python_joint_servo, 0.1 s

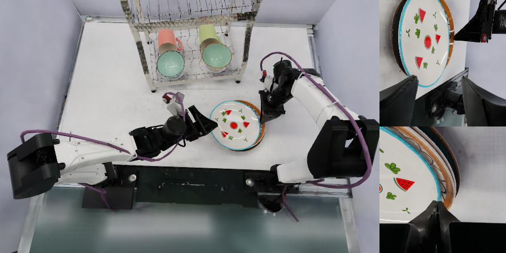R joints 3 92 61 -59 -8 0, 236 -270 75, 0 14 -99, 5 -99 -14, 0. L joints -65 78 35 16 -15 -79, 178 -56 150, 60 -68 -43, 3 -52 85, 60. Camera -38 -2 827, 30 1 -95, 4 -100 0
right.servo_j([0.053, 1.607, 1.060, -1.024, -0.133, 0.005])
right.gripper.move(0.000)
left.servo_j([-1.139, 1.359, 0.616, 0.278, -0.260, -1.375])
left.gripper.move(0.060)

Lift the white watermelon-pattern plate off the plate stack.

right.servo_j([0.062, 1.622, 1.004, -0.978, -0.134, 0.005])
left.servo_j([-1.137, 1.359, 0.615, 0.155, -0.260, -1.372])
